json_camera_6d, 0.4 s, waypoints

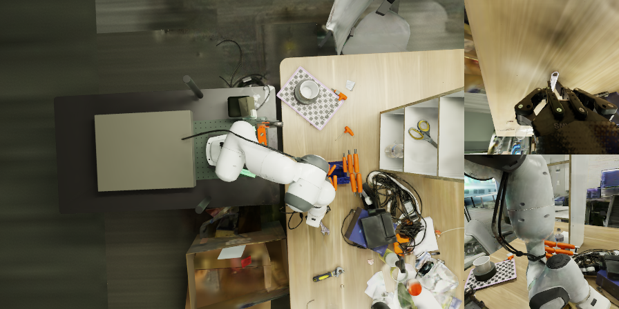R 453 328 1968, 22 36 91, 90 -44 -4, 15. Camera 1996, -4 1 -100
{"arm": {"position": [0.453, 0.328, 1.968], "rotation": [-0.384, -0.821, 0.423, 0.897, -0.441, -0.040], "gripper": 0.015}}

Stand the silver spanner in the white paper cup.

{"arm": {"position": [0.451, 0.326, 1.943], "rotation": [-0.388, -0.823, 0.415, 0.897, -0.441, -0.036], "gripper": 0.000}}
